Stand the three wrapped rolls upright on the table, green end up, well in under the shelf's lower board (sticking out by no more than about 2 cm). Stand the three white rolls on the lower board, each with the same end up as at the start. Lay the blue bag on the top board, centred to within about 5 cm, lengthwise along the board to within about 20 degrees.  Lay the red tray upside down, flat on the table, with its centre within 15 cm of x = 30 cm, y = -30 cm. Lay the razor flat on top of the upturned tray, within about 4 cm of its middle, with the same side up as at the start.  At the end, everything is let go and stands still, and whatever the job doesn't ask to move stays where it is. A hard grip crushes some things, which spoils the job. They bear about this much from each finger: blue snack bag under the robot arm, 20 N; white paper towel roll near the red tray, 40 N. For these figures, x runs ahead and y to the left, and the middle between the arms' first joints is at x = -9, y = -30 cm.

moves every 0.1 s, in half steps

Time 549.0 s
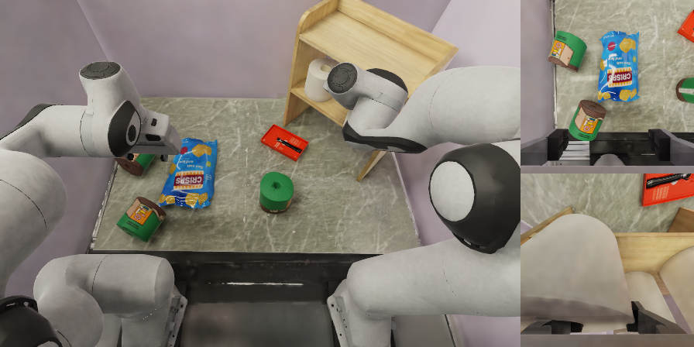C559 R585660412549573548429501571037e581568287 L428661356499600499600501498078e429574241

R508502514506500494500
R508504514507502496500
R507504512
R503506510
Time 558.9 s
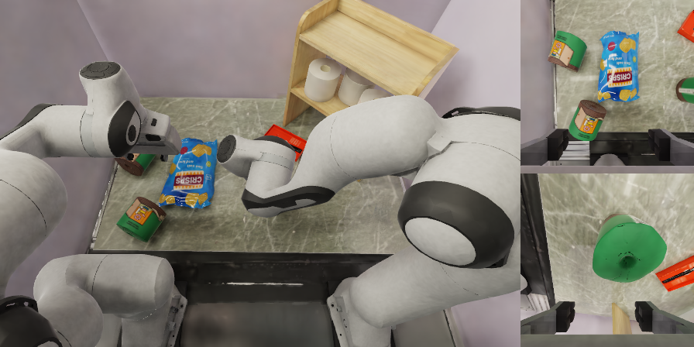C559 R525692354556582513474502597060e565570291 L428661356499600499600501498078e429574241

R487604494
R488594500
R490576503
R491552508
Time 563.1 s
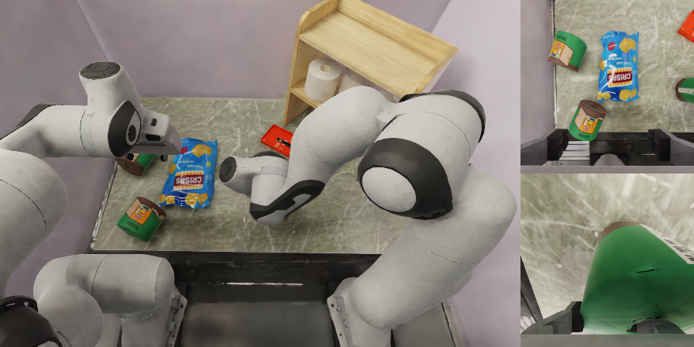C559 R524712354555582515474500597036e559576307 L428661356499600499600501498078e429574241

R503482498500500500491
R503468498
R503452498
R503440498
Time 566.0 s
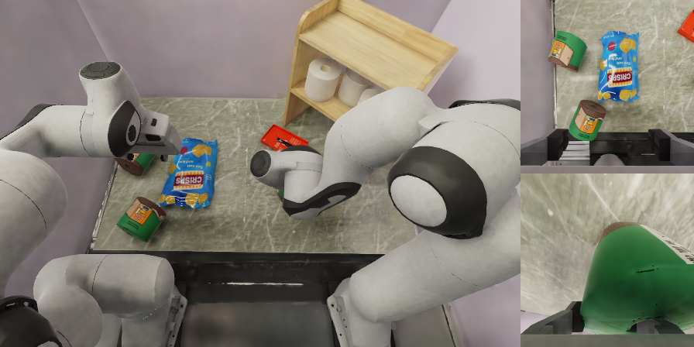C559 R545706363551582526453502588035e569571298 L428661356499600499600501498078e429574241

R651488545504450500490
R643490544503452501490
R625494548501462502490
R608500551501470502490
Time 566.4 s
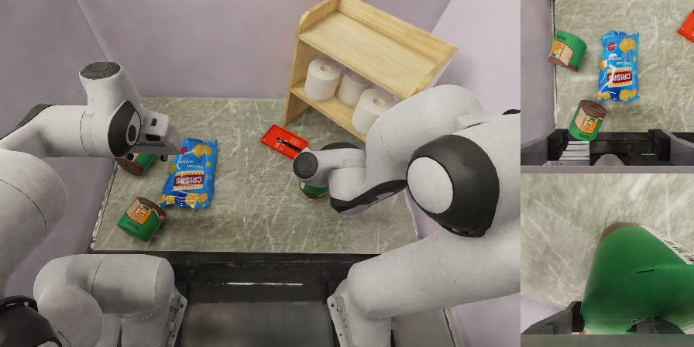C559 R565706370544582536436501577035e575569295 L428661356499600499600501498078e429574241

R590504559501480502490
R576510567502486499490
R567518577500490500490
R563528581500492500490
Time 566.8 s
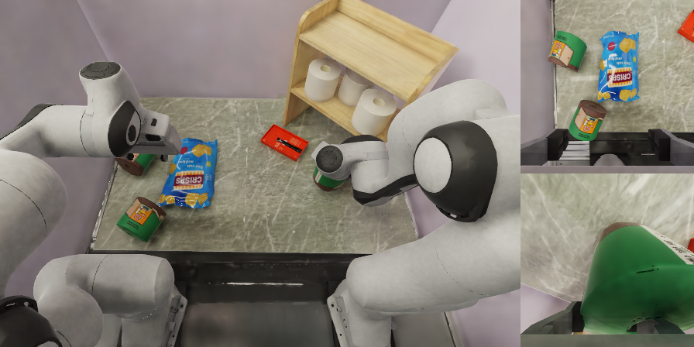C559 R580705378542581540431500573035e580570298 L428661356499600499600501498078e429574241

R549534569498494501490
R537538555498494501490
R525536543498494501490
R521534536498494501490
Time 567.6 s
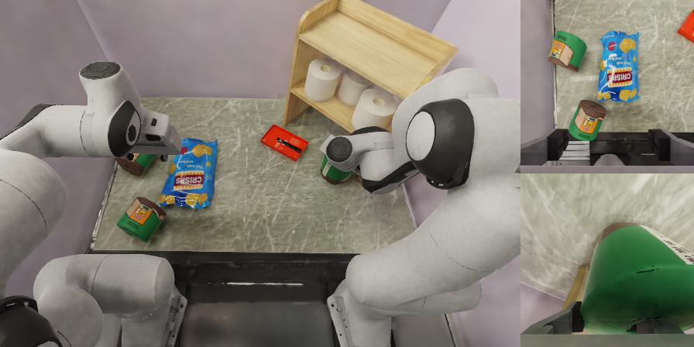C559 R588710388542582539430501572035e583574309 L428661356499600499600501498078e429574241

R506518515
R504514511
R503512510
R503512510
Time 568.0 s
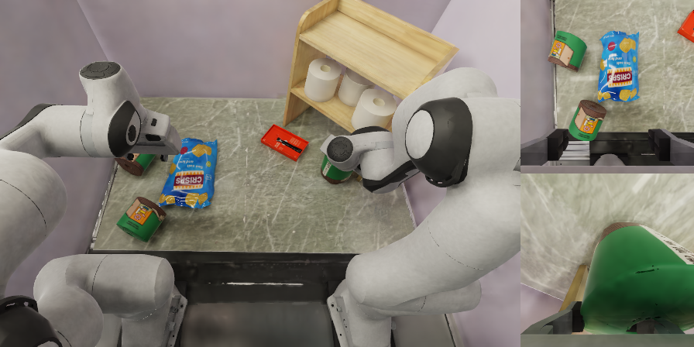C559 R588710388542582540430501571035e583575310 L428661356499600499600501498078e429574241

R503512510
R502510508
R499508505
R497504502
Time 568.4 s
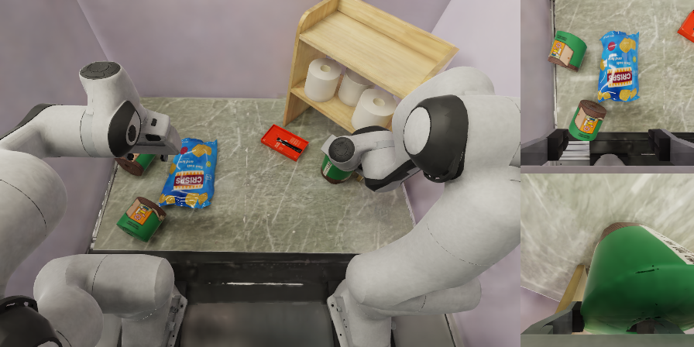C559 R589712389541582540429500571035e583576312 L428661356499600499600501498078e429574241

R496500500
R497498499
hold
hold
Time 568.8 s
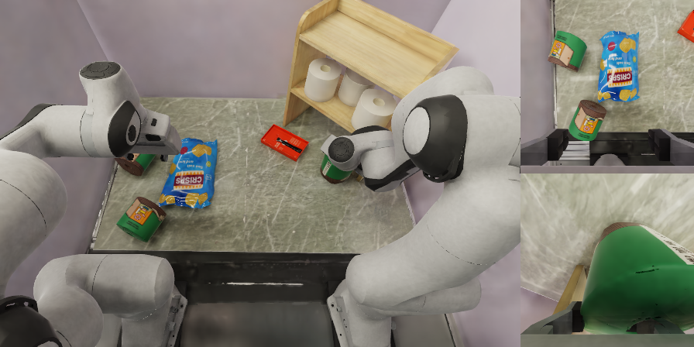C559 R589712389540582540429500571035e583576312 L428661356499600499600501498078e429574241

hold
hold
hold
R501498497500500500527
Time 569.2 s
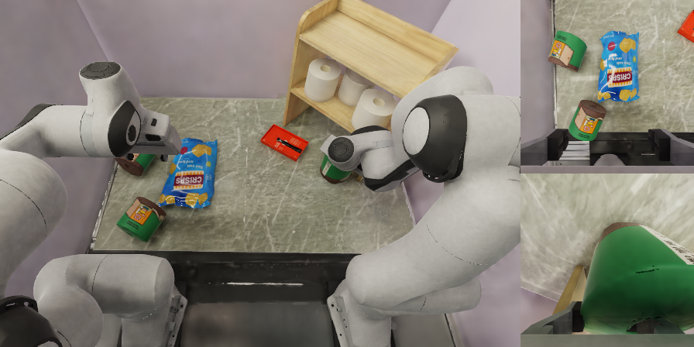C559 R589712389540582540429500571038e583576312 L428661356499600499600501498078e429574241

R501498497500500500527
R501498497500500500520
hold
hold
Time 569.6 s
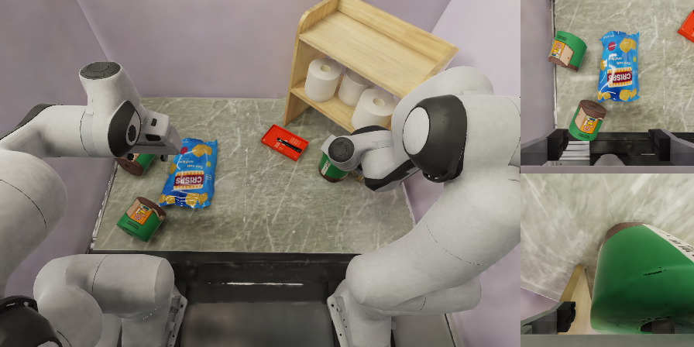C559 R589712390540582540429500571059e583576312 L428661356499600499600501498078e429574241

hold
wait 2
R498478497
R496458493
R490442487
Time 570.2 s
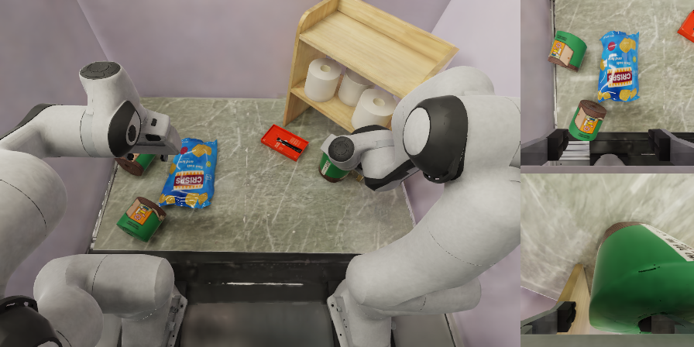C559 R589710390540582541429499571059e583575311 L428661356499600499600501498078e429574241

R486428480
R482438469
R479454464
R461472444499502498500
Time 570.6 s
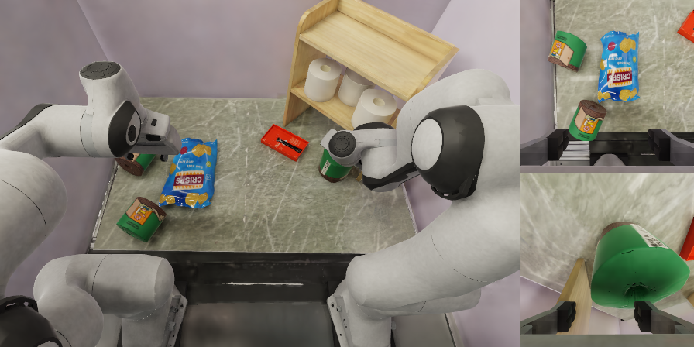C559 R586703389540581542429498570059e582572303 L428661356499600499600501498078e429574241

R442484427
R431498433510510481500
R430506446522518466500
R433514465534522455500
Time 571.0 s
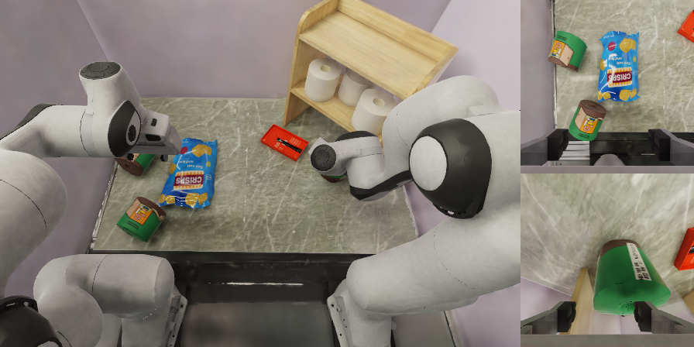C559 R577703381549574546432500573059e578571300 L428661356499600499600501498078e429574241

R434522478539524452500
R443546489537524453500
R450572497532524456500
R464608509520520470500
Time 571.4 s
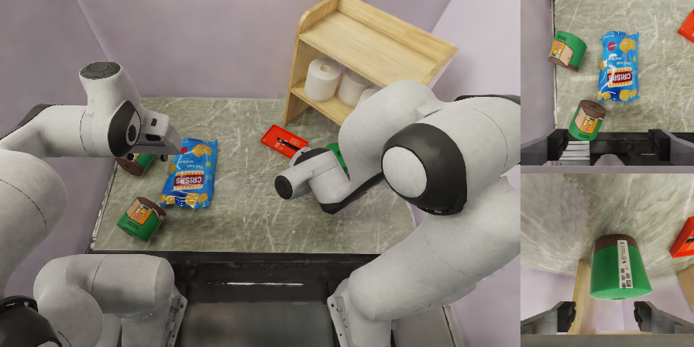C559 R568705379567548556437497578059e569575308 L428661356499600499600501498078e429574241

R478636517506516483500
R496644525498514492500
R511638531494512494500
R527598542497508495500
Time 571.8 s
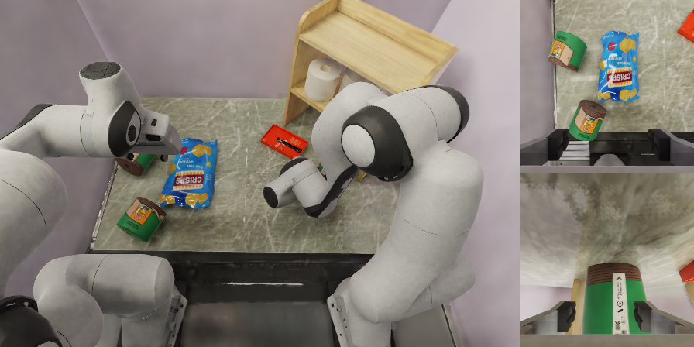C559 R566723382572545553441498581059e562587325 L428661356499600499600501498078e429574241

R540562549497506495500
R547532549
R552514546
R553508543
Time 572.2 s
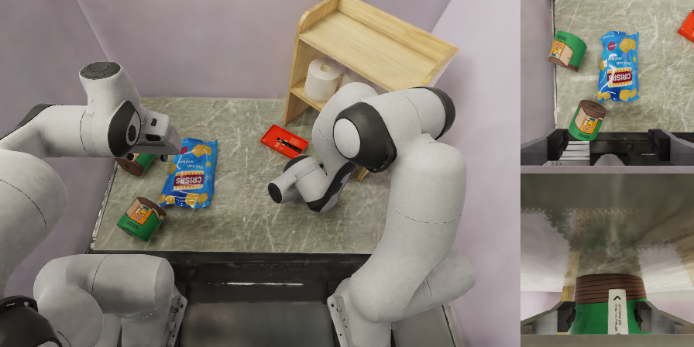C559 R572727389573542553442498582059e562593332 L428661356499600499600501498078e429574241

R555510540
R557512539493502500500
R557514539493500500500
R557516539492500498500
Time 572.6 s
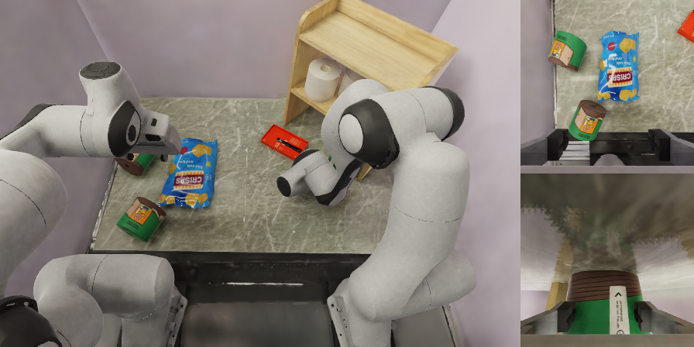C559 R579726394573542554442496582059e565593333 L428661356499600499600501498078e429574241

R556516541490500499500
R556518541490502499500
R557518543490502499500
R557518543492500498500
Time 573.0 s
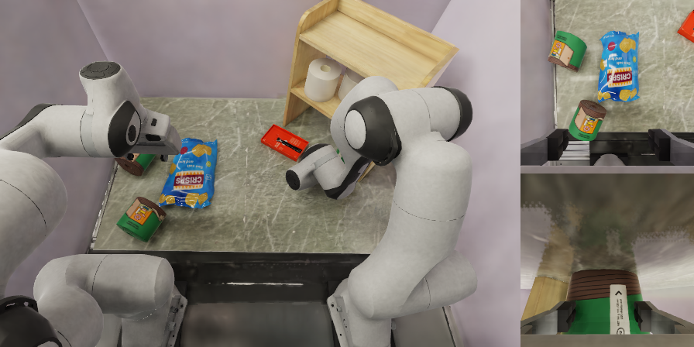C559 R587726400573543553443496582059e569593334 L428661356499600499600501498078e429574241

R557520543492500498500
R543520531492500498500
R527520519490500499500
R514520508490500499500
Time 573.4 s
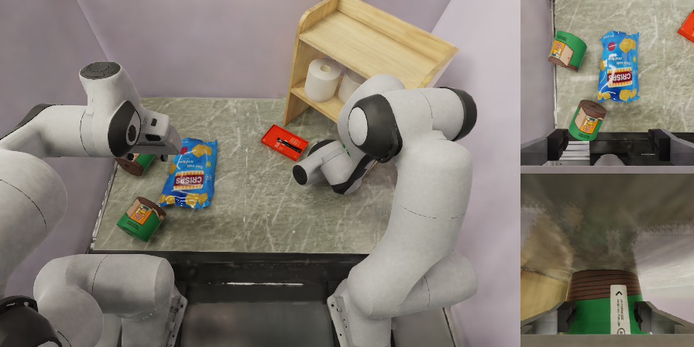C559 R592726404573543553443496582059e571594335 L428661356499600499600501498078e429574241

R507520505492500498500
R506518503492500498500
R506518503492500498500
R508516502492500498500
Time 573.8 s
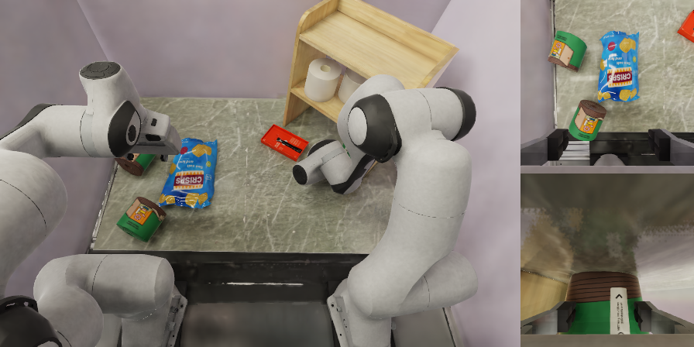C559 R592727404573543553442499581059e571595336 L428661356499600499600501498078e429574241

R508514502
R505508501
R503504501
hold
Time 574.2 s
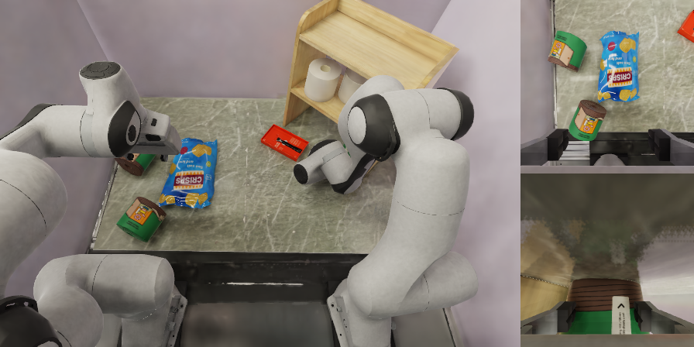C559 R593729405574544552442501582059e572596337 L428661356499600499600501498078e429574241

R498496497
R496496498
R496496498
R496496498
R496496498
R498496497
R499496498
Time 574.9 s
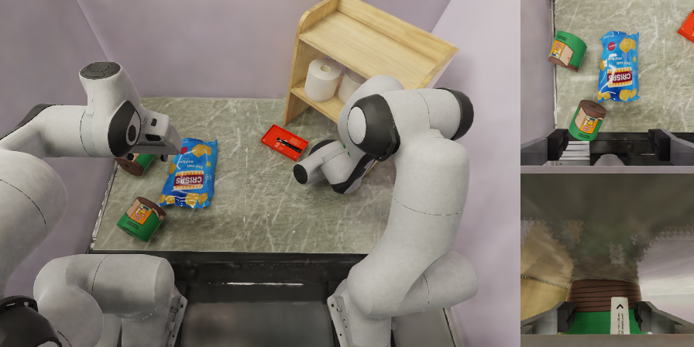C559 R593729405573544552442501581059e571596337 L428661356499600499600501498078e429574241

R501496497
R501496497
R501496497
R469486474
R438476453
R415452433504514514500
R407428420508524526500
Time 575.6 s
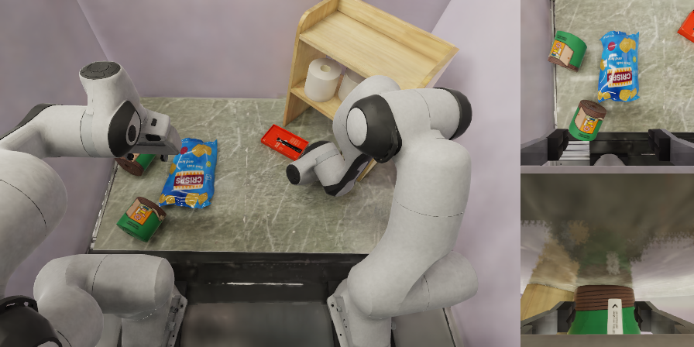C559 R584728400574548548446499584059e570594335 L428661356499600499600501498078e429574241

R424408424513534539500
R445398433516540548500
R461400437518544554500
R471406438517546557500
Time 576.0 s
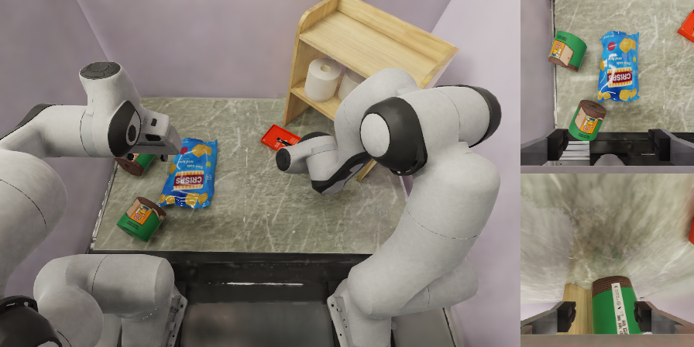C559 R573716393569563536466484593059e571583322 L428661356499600499600501498078e429574241

R473410437517548557500
R470416436517550557500
R466418437519550556500
R463418436519548556500
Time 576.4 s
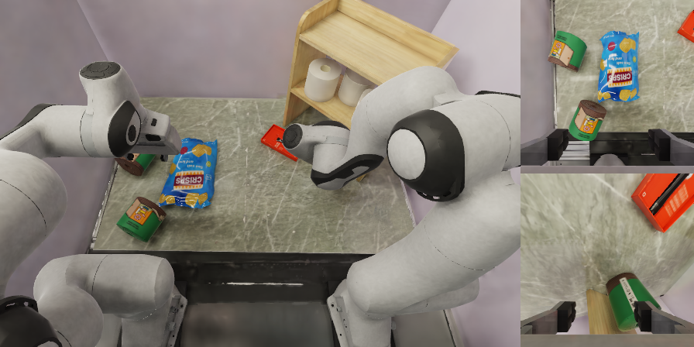C559 R567704386555579525497472596059e574574307 L428661356499600499600501498078e429574241

R463418436516548555500
R465416435516548555500
R466416437516546555500
R467414438518546554500
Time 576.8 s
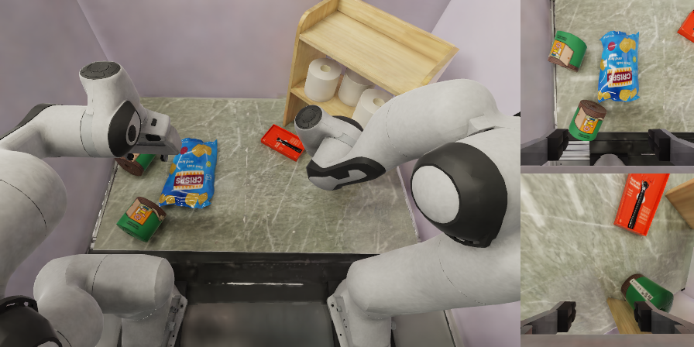C559 R561693380535592518531470590059e576568290 L428661356499600499600501498078e429574241

R466418441516546555500
R461420441515546554500
R457424449513546555500
R452430456512546557500
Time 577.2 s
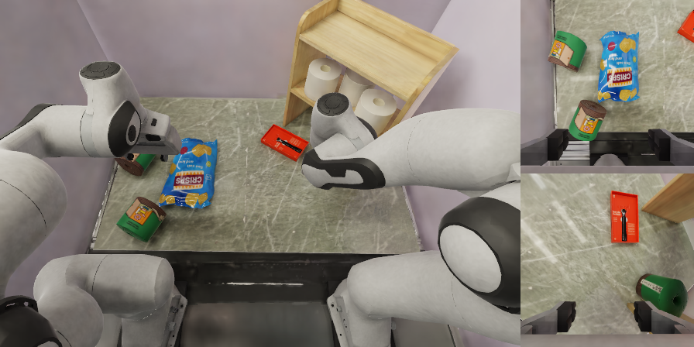C559 R554681374513598518560478577059e578567273 L428661356499600499600501498078e429574241

R445438469511544558500
R441446478509544559500
R435460499503542561500
R427472514499542563500
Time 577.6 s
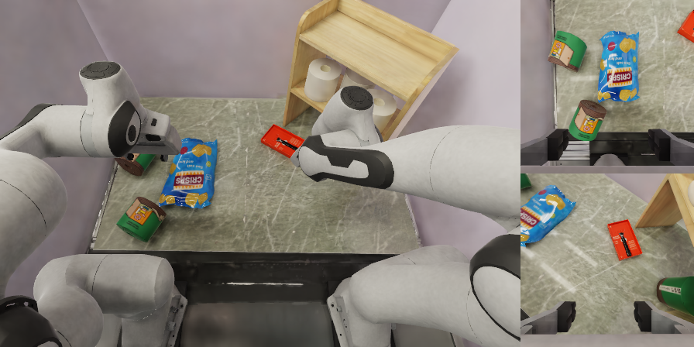C559 R545673373487597522580497560059e583567266 L428661356499600499600501498078e429574241

R419496547494538561500
R410514575488534560500
R405538608482526552500 L508534498497500499482
R403560632479520544500 L518568494493500500482
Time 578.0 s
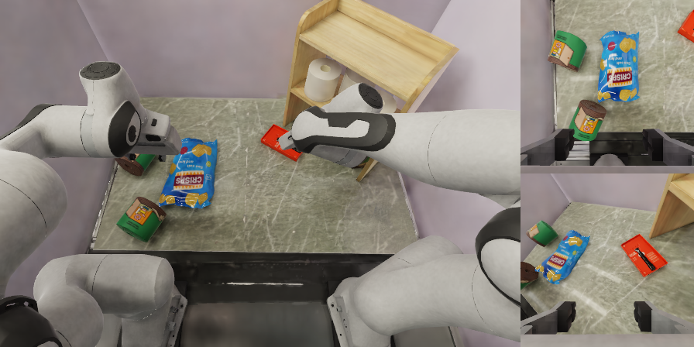C559 R532671380458588522584529545059e584567276 L428662356499600499600501498059e429574242

R403576648478516538500 L527606494488500500493
R400584650476514535500 L537634492486500499508
R396588643478512534500 L543648494483498498500
R391588635479512535500 L545650495483496498500
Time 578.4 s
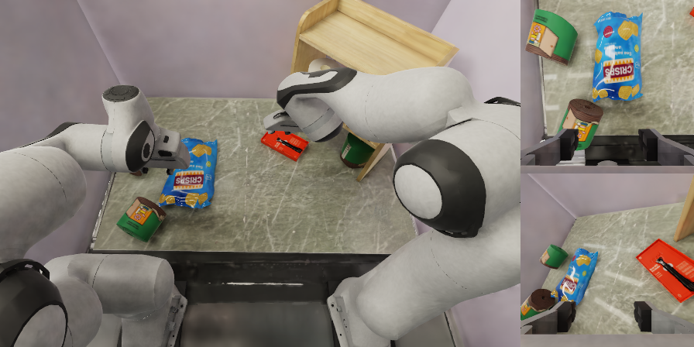C559 R518680398442580516579551535059e569572299 L432678354498600495600502497059e429571252

R386592619482510536520 L544650496482496497500
R383596605482510536520 L545646497482496497500
R378600584483510535511 L544646496480496498500
R372606567484510532500 L544648496481496499500
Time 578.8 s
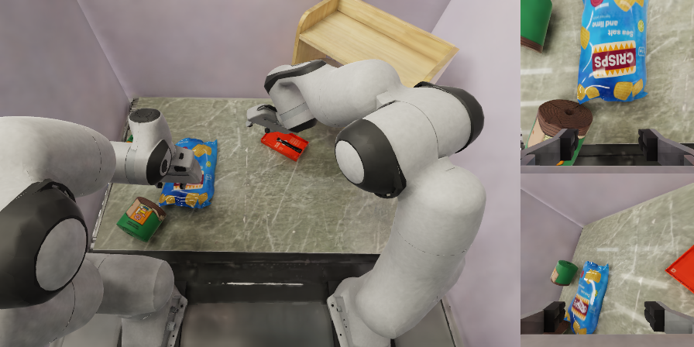C559 R501693411428568513569568525079e556583317 L437698353499599487600501497059e430567273

R370608550485508530500 L544640496483496498500
R369610541485508530500 L541632499483496498500
R384600535488506523500 L533594504487496498500
R400592530490506519500 L524558509492496498500
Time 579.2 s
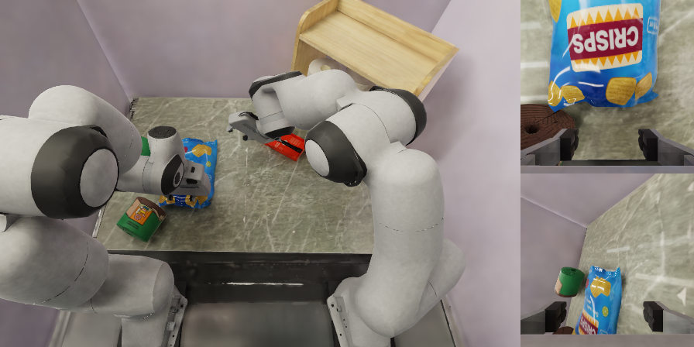C559 R482707414420559511560578517077e548596328 L441715351499598480600500496059e431570294

R421582527495504512500 L518528511495496499500
R434572522498502508500 L512508509
R457550518 L510500506
R477532516 L510500501
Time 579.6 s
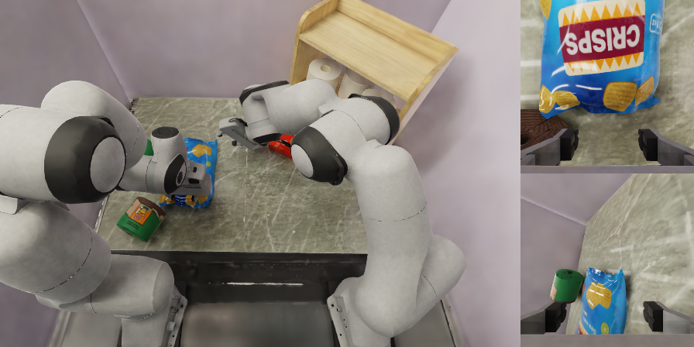C559 R473715416418556511557581515077e544605333 L442717352499598480600500497059e432571299

R489518513 L509502499
R494510510 L506502499
R499510505 L504502500
R499510503
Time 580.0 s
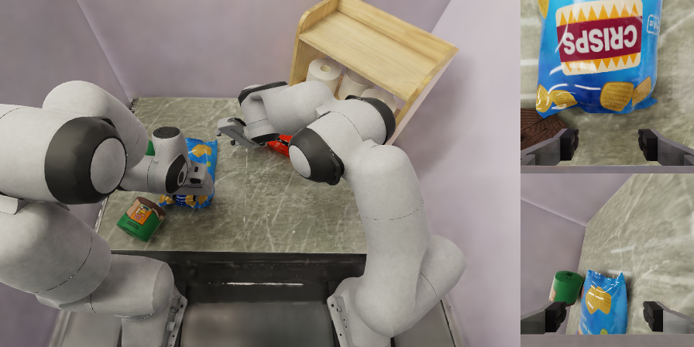C559 R472716417417555511556582515077e543607334 L443717352500598479600500498059e432571299

R501510502
R501506502
hold
hold
